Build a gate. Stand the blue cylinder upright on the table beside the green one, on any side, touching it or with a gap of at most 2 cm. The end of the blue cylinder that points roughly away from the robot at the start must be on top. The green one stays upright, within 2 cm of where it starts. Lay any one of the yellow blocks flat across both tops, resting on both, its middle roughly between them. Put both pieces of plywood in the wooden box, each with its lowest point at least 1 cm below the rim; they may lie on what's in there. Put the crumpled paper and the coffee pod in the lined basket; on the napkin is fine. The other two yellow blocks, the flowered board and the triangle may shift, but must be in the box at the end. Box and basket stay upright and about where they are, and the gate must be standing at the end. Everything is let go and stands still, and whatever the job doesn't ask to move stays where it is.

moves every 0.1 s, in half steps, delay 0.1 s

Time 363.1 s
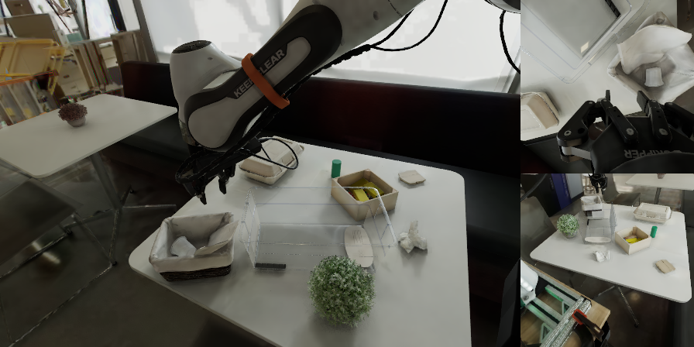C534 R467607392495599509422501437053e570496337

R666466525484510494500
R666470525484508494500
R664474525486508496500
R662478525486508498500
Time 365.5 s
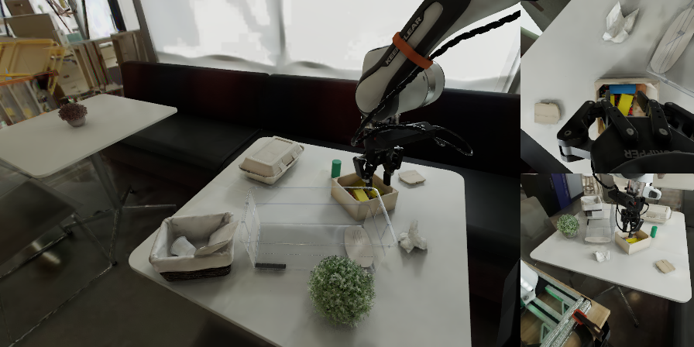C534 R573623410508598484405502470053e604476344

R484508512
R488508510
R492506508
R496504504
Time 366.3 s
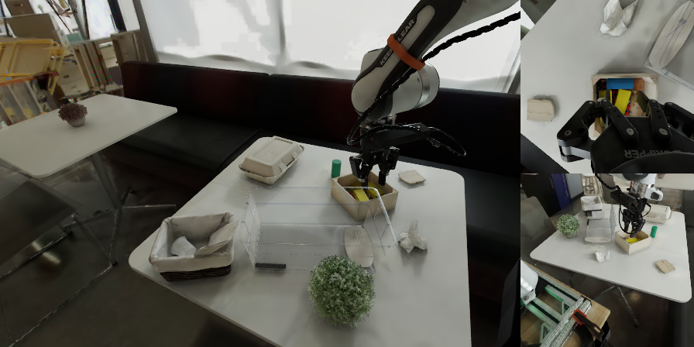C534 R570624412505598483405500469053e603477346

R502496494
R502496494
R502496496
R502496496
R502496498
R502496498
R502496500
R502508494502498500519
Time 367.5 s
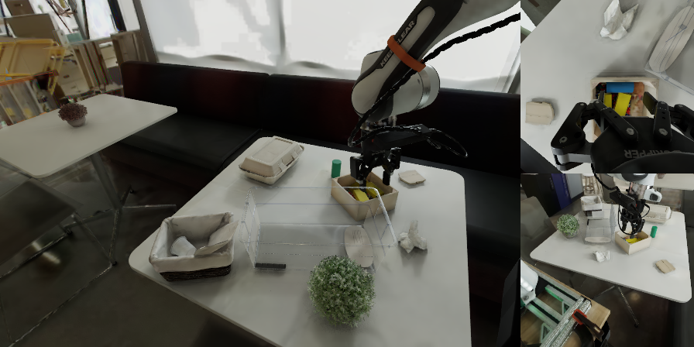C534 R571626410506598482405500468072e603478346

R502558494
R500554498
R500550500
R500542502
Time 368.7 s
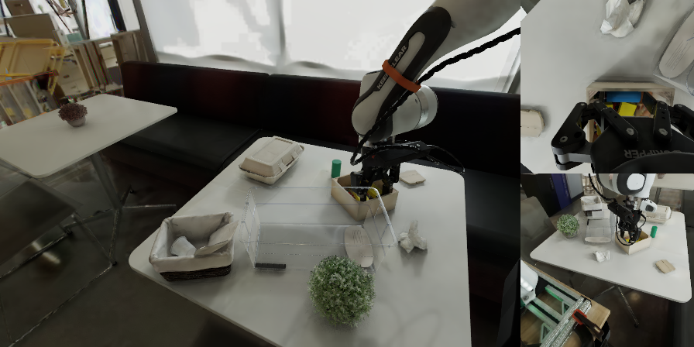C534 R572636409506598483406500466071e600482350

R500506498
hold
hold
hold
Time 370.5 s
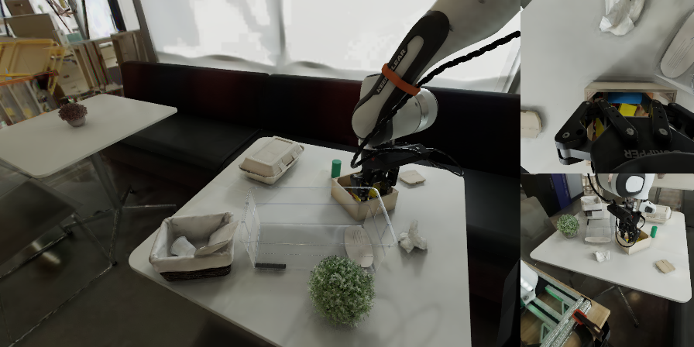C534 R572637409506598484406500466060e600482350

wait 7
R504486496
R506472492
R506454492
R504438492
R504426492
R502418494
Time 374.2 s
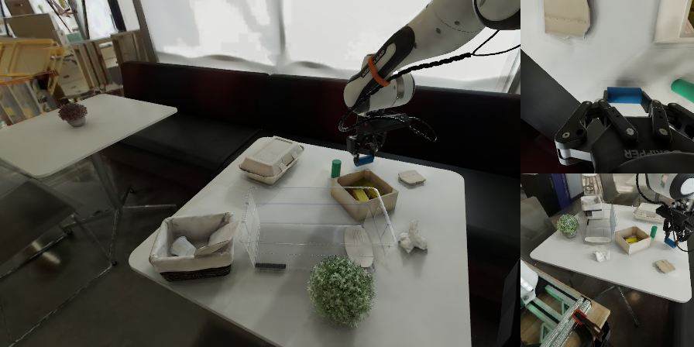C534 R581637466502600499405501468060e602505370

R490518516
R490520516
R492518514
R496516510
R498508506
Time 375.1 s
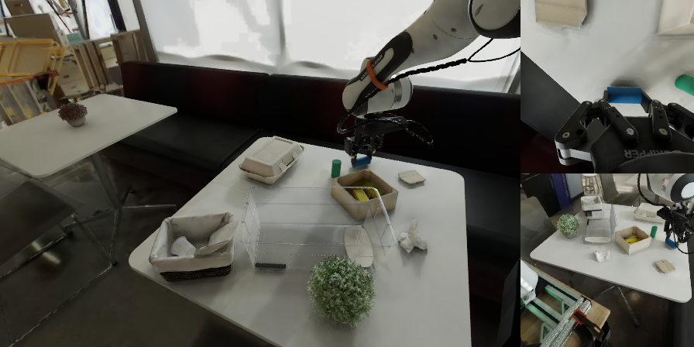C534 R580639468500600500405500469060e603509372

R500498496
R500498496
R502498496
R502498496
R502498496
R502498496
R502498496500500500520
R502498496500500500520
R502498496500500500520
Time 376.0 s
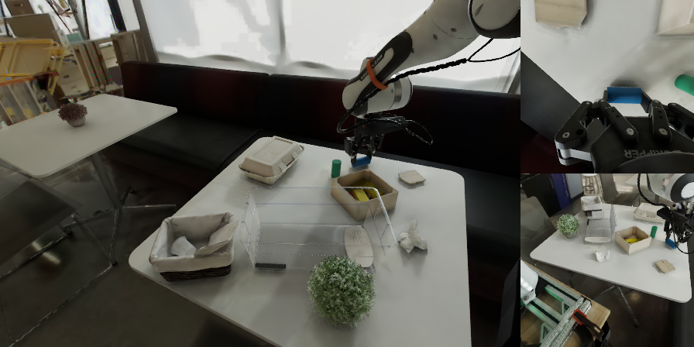C534 R580639468500600500405500469063e603509372

R502498496500500500514
R502498496500500500505
R502498496
R502498496
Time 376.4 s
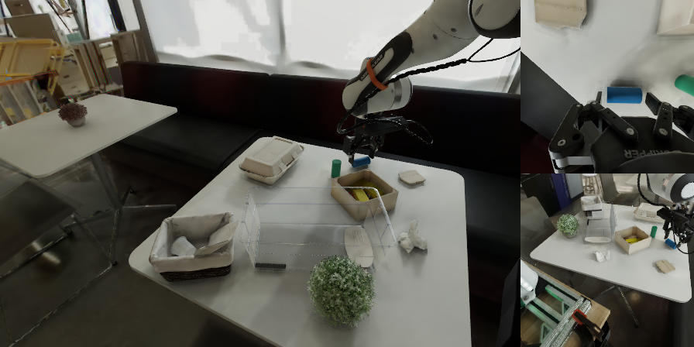C534 R580639468500600500405500469080e603508372

R500496498
R500496500
hold
hold
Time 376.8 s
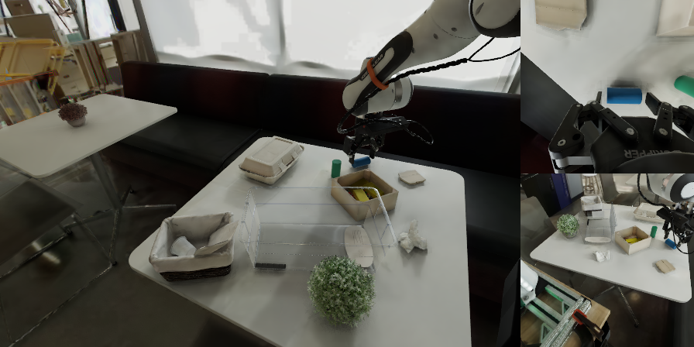C534 R580639468500600499405500469080e603508372

hold
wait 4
R500500500504512502500
R500498498510526504500
R502494496520548504500
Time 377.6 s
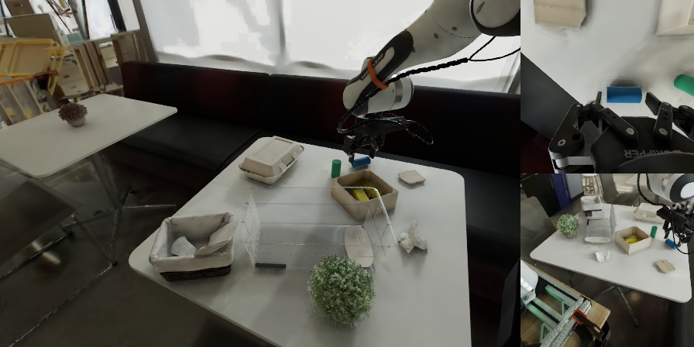C534 R580639468499600501404499471080e602507371

R504490492526564502500
R502488488532582498500
R500486484538594496500
R496488484540600490500
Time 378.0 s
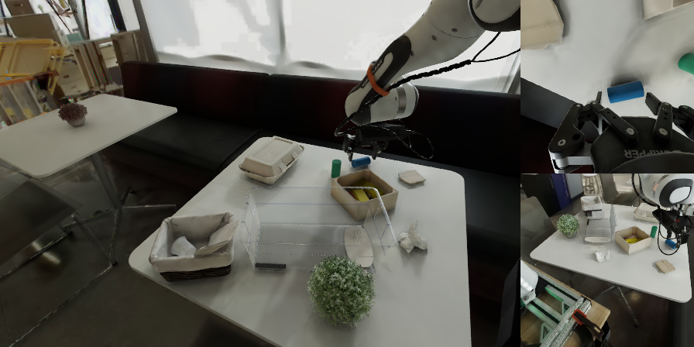C534 R581639469500599516400500503080e597505367

R494490484542604486500
R490496492542604480500
R488504504544604474500
R488514512540598468500
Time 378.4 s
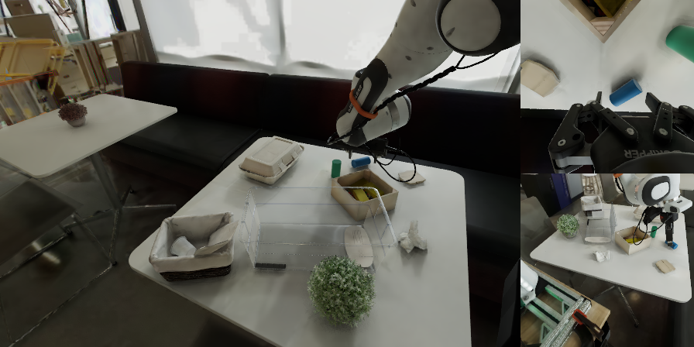C534 R580636465519594529416501554080e578506356

R486520520534594464500
R484522528528580464500
R484524534524568466500
R488524534518550472500
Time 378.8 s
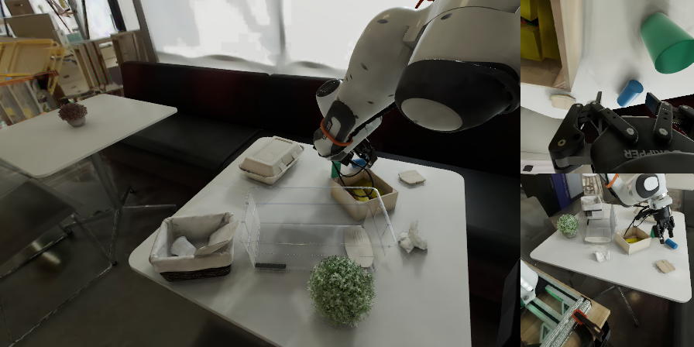C534 R578637463546585526449501586080e562521345

R490522530512538476500
R492516524508524482500
R492512520504514488500
R494510516502508492500
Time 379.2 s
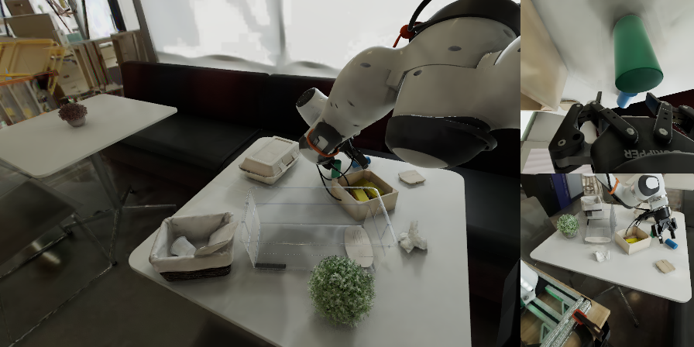C534 R578639466558579521466500594080e560532347

R494508512502506494500
R494506508500504494500
R494506506500504494500
R492506506
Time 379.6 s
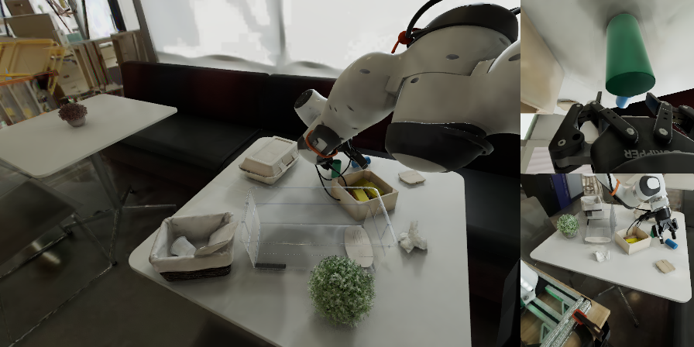C534 R578639466560578520468500595080e560535348

R490504508
R490500508
R494496506
R498494504
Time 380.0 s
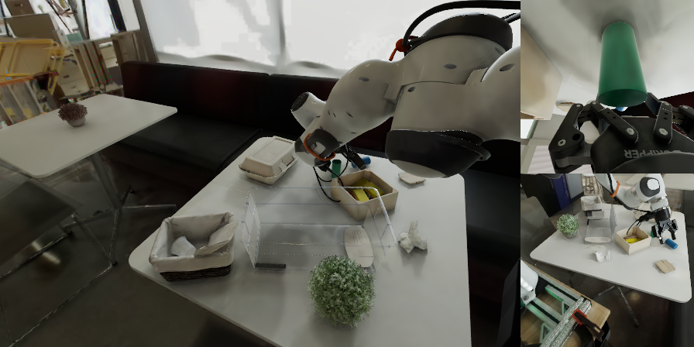C534 R577640467561577520469500595080e561537349

R502494500
R502496498
R502498498
hold
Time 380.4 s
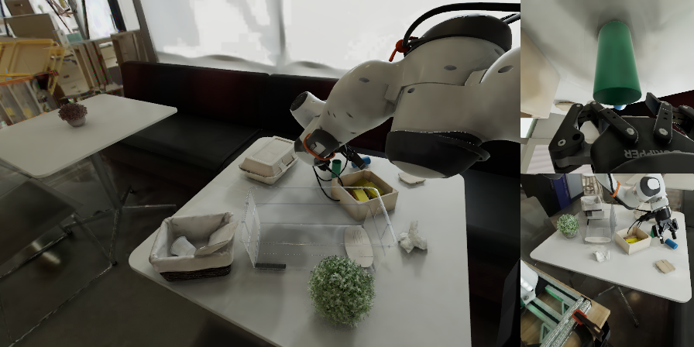C534 R577640468561576520469500595080e561538349

R500498496
R500500496
R500500496
R500500496
R500500496
R500500496
R508500500500502502500
R516500506500506502500
R516500506
R510498506
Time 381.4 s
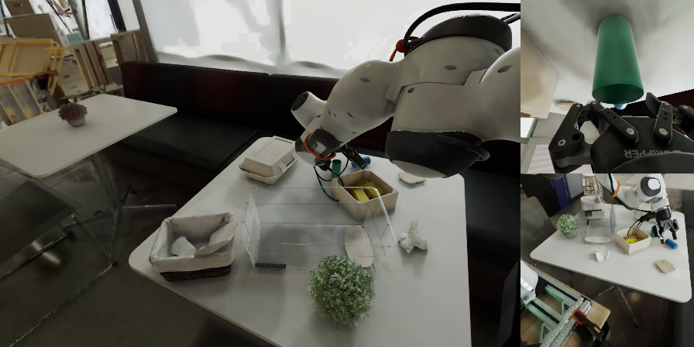C534 R578640468562576520470500595080e561538349

hold
R494498502
R492500500
R492500500
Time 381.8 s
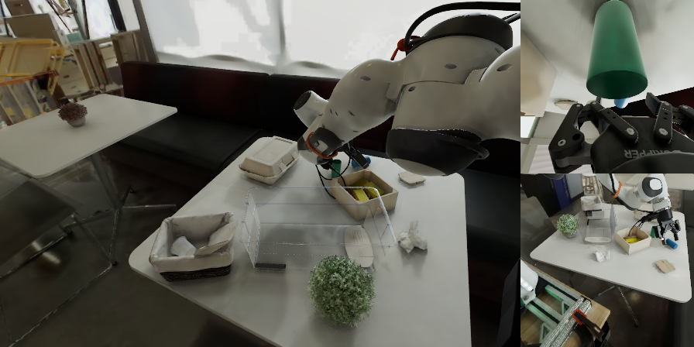C534 R580640469562576519471500596080e562538350

R494500500
R496500500
hold
hold
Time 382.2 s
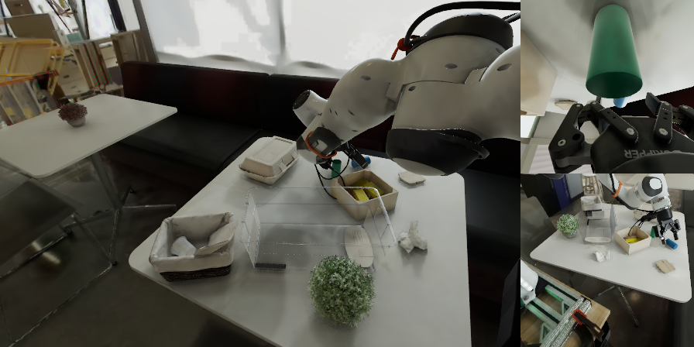C534 R579639469562576519471500596080e562538350

hold
hold
hold
R498500500500500500460
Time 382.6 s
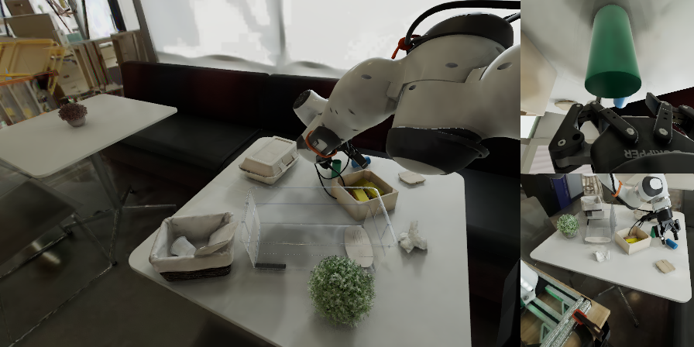C534 R579639469561577519471500596080e562537350

R498500500500500500460
R500500500500500500460
R500500500500500500460
R500500500500500500460
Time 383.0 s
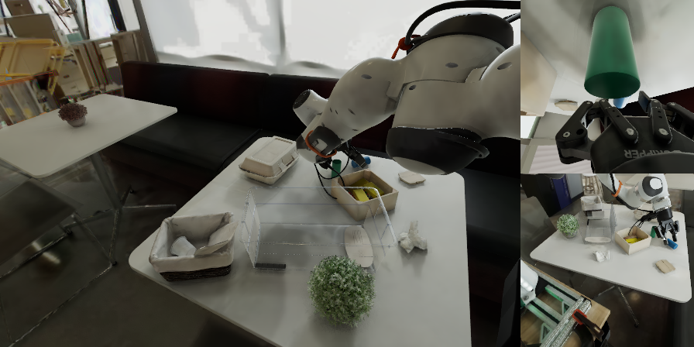C534 R579639469561577519471500596053e562537350

R500500500500500500460
R500500500500500500460
R500500500500500500470
R500502500500500500471
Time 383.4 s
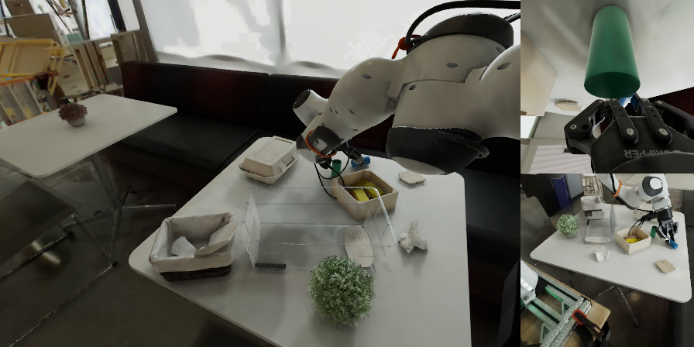C534 R579639469561577519471500596029e562537350

R500502500500500500471
R500502500
R500502500
R500502500
R500502500
R500502500
R500502500
R500500500
hold
R502486496
R502472494498500502490
R498462492494498516490
R496454488490496530490
R492452484482492550490
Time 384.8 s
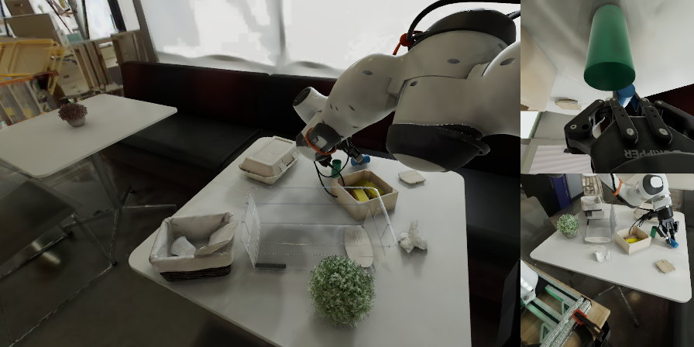C534 R579637469560578518472500596029e563534351

R488454482478488566490
R486456478476488576490
R484458474474488580490
R480464472474486582490
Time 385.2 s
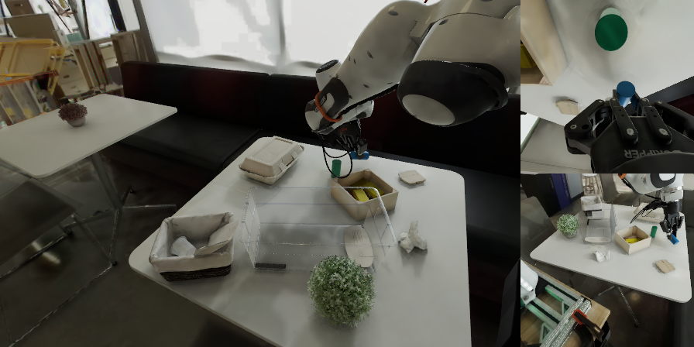C534 R577632468534594510469502595029e570520355

R476470470474486580490
R476478470474486578490
R478488466472488576490
R478498468470488574490
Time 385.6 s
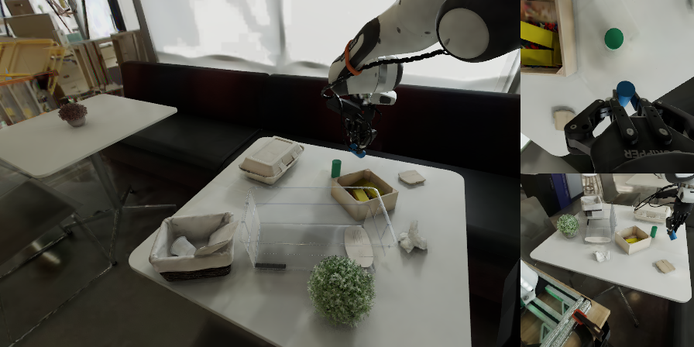C534 R573626466493600496463501593029e586507363

R478504474470488572490
R478514480470488570490
R480524486470490570490
R482536492472490562490
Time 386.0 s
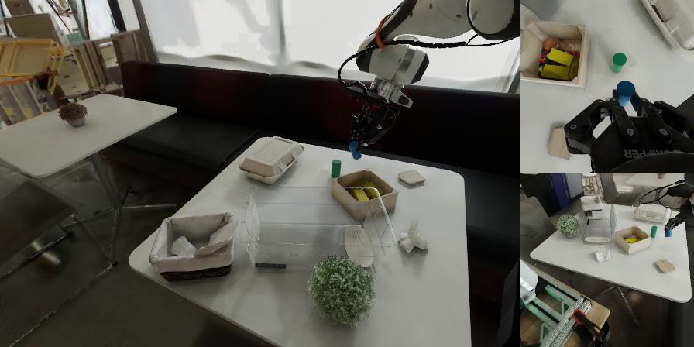C534 R570622462456588479458501591029e602507371

R484550496474492554490
R484556500480492540490
R484556500484494530490
R484550500490496516490
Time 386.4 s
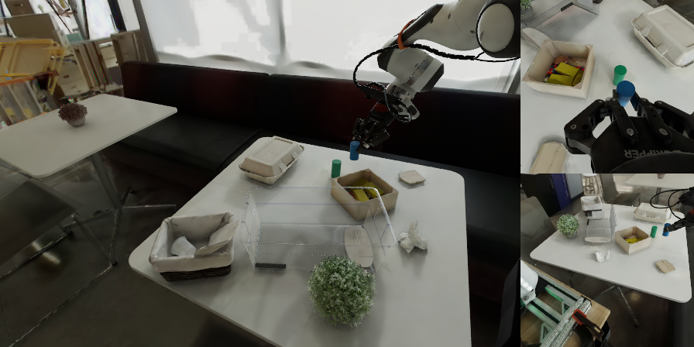C534 R570622461435569467454499589029e614517378

R484544498494498508490
R486538496
R490536494
R494536492
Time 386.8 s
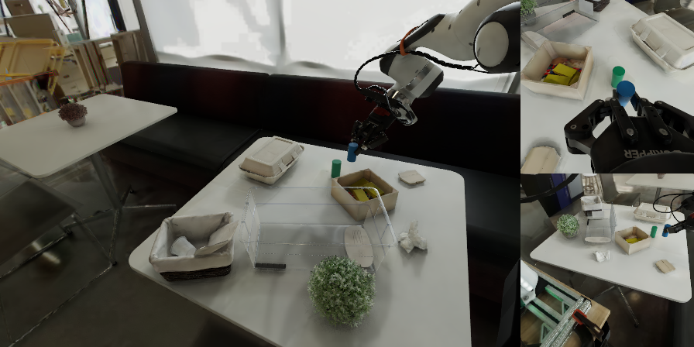C534 R568624462432564465453498588029e616523380

R496538492
R498536492
R500528494
R500514498
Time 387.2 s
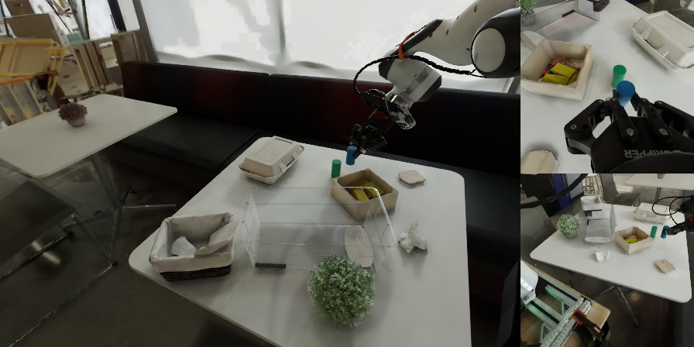C534 R568627461431563464453499588029e616526381

hold
R500494502
R502492500
R502496498
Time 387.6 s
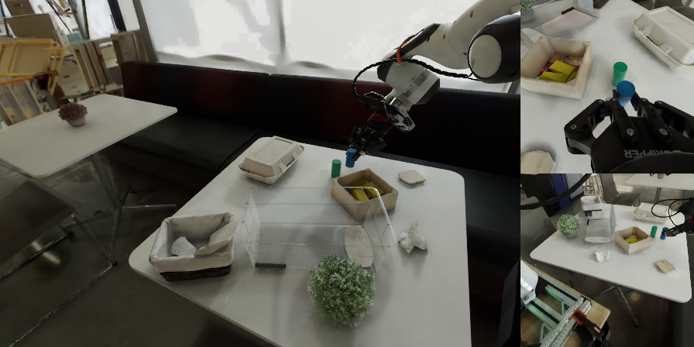C534 R567629461432564464453499588029e615527381

R502496496
R502498496
R502498496
R502498496
R500498496
R500498496
R490502490
R480506486
R470510482
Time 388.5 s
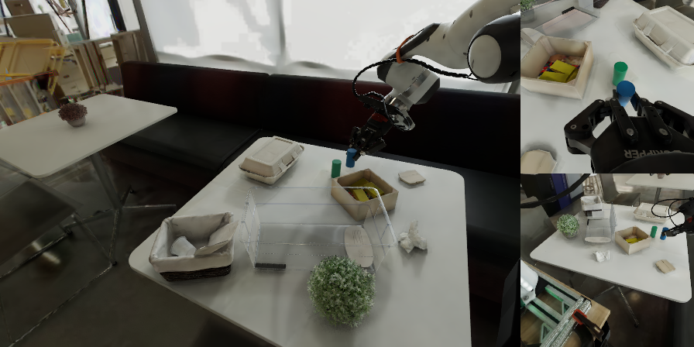C534 R567629461432564464453500588029e615527381

R466512482
R472518490
R480522496
R488524502
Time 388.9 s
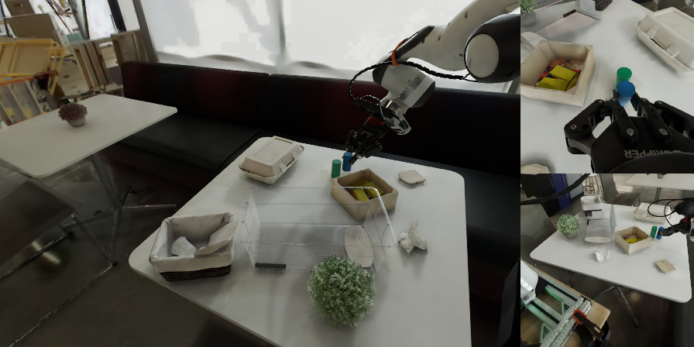C534 R564630458432563462452501588029e613527380

R494524506
R494520510
R494516512
R494514512
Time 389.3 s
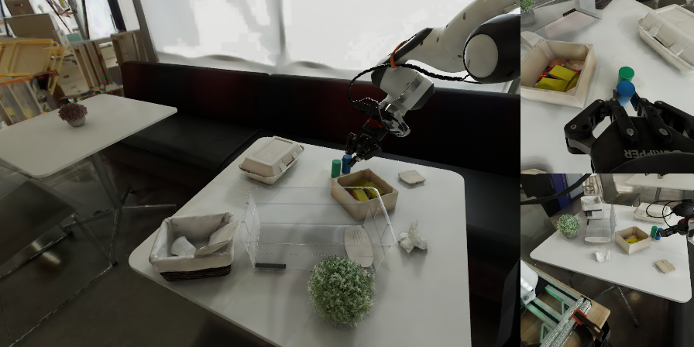C534 R563632457432563462452502588029e613527380

R494514512
R494514512
R494512508
R496510506
R500506504
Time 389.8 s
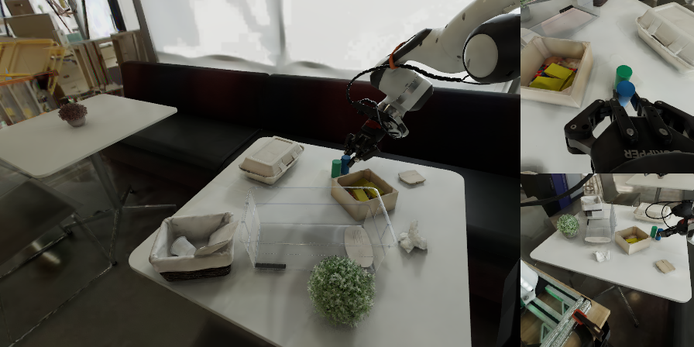C534 R562633458432564464453500588029e612527380

R502502502
R502500502
hold
hold
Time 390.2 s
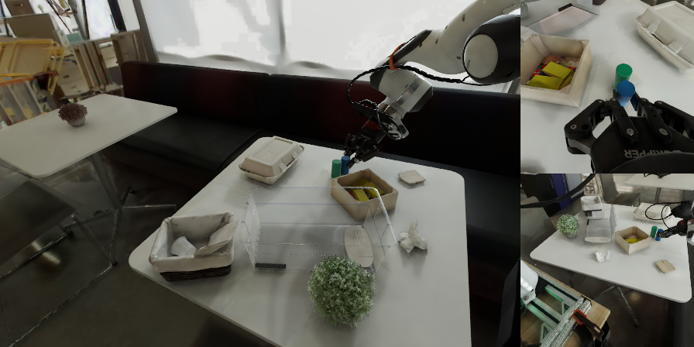C534 R562634458432564464453500588029e613527380

hold
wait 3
R500500502498500498527
R500500502498500498527
R500500502498500498527
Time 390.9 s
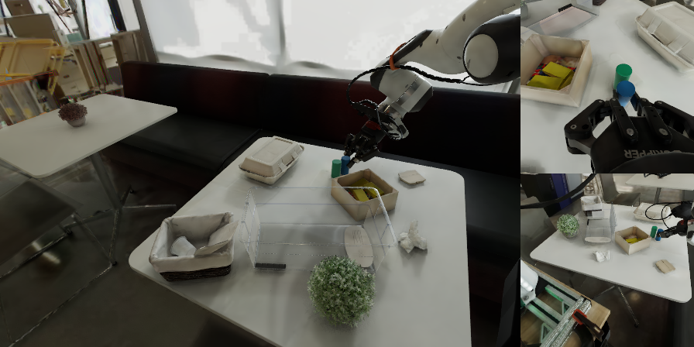C534 R562634458432564464453500588032e613527380

R500500502498500498520
R500500500498500498511
hold
hold
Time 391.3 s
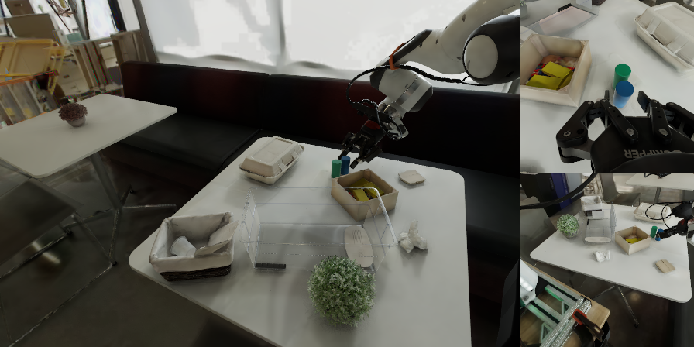C534 R562633459432564465453499589056e613527380

hold
hold
R502500496
R502500496
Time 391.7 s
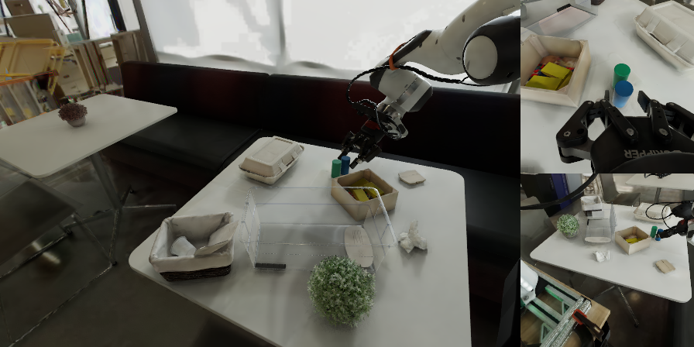C534 R562634459432564465454500589056e613528380

R502500496
R502500496
R502500496
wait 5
R506486500
R510474498
R514456502
R516442502
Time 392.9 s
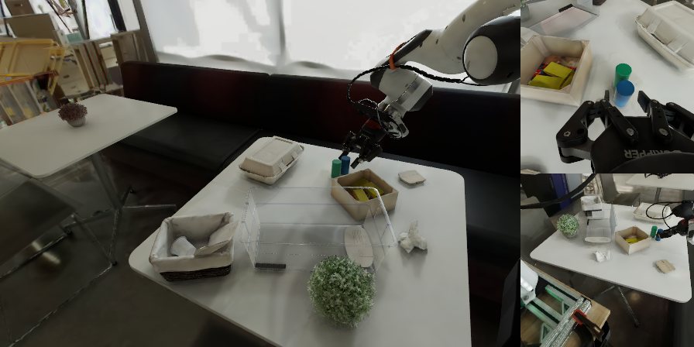C534 R563633458432564464453501588056e613527380

R518428502500498500500
R520422500
R516426484504488496500
R512432466508478490500
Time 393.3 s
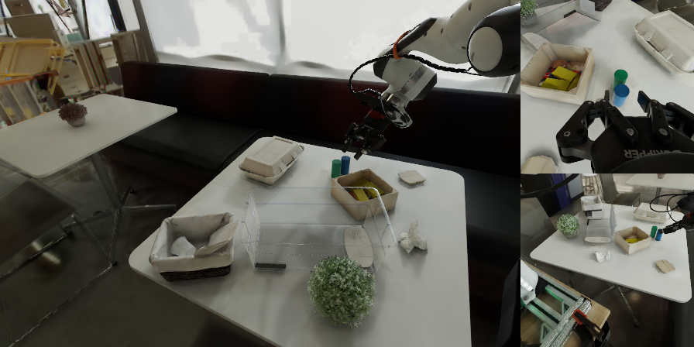C534 R565625460434565463451501587056e613523379

R504442436516460482500
R498448410524444476500
R494460380532428474500
R494472362540420474500
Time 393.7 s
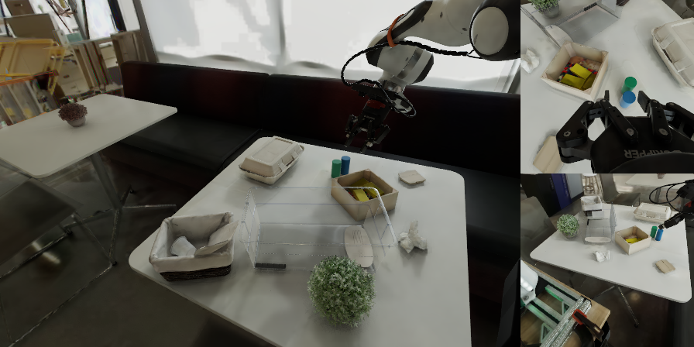C534 R567617453450574455434501575056e609514376

R497494356546418480500
R503508350546418484500
R511520350544424492500
R517528356542428496500
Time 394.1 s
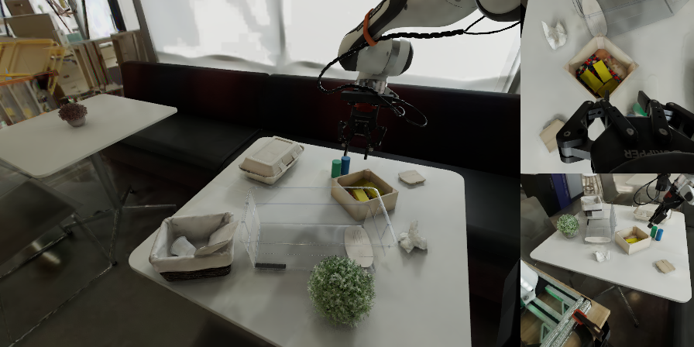C534 R564618437481589458409500542056e597498364

R520528370538434502500
R522526382534440504500
R520520402530448506500
R516514416526454508500
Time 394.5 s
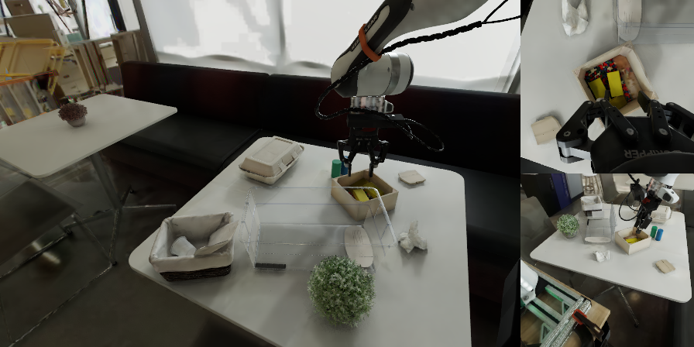C534 R564624423495596471401499511056e593487352

R512508432520464508500
R508504442516470508500
R506498458512478506500
R506494468508484506500
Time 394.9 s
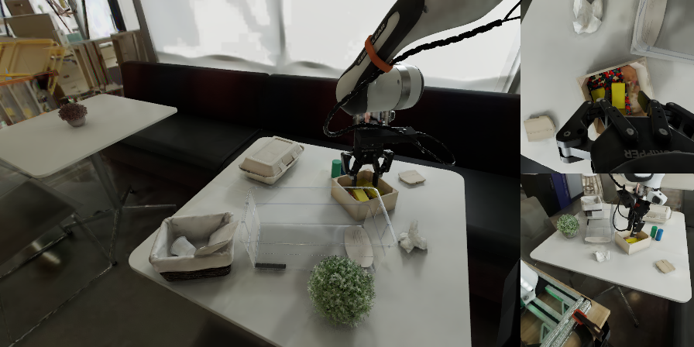C534 R566627415498598479400497495056e594482346

R504492476506490506500
R502492480506492506500
R502494480506492506500
R502494480504492506500
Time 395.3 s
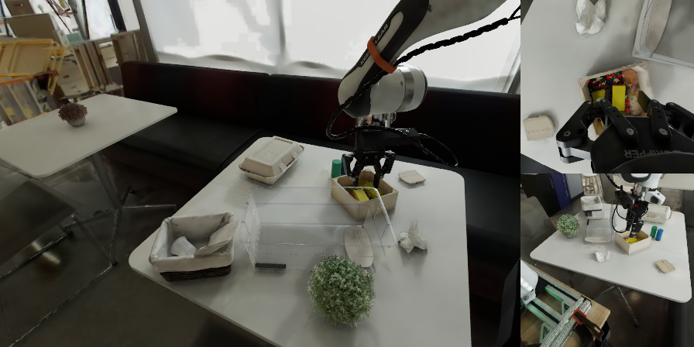C534 R566627414498598480400497493056e594481345

R502494480502494504500
R502496484
R502498492
R504500498
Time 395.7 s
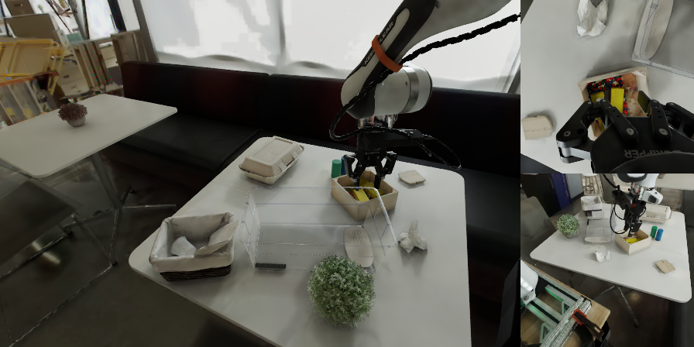C534 R566626412497598482401495489056e595479344

R502502502
R502504504
R500504504
R498504502
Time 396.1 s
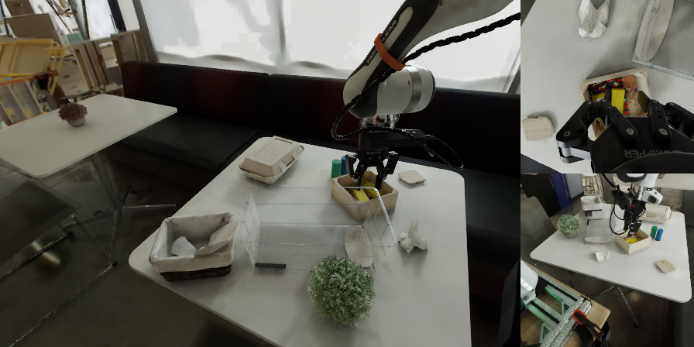C534 R567626412497598482401495489056e596478343

R498504502
R498504502
R498504504
R498504504
R498504504
R498516500500504500483
R498530498500508500483
R498542496500508500485
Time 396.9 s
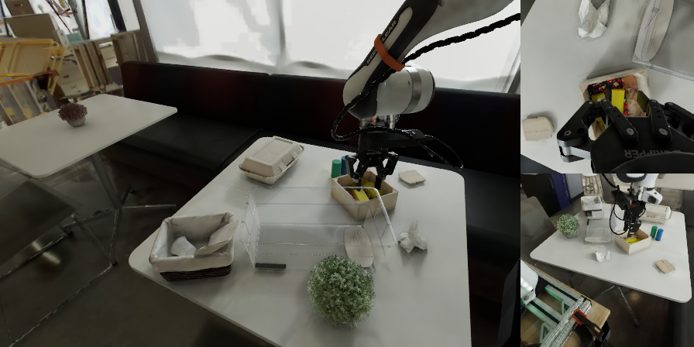C534 R567626411497598482401495489049e596479344

R498550492500508500495
R498548492500508500500
R496544494500506500500
R496536498
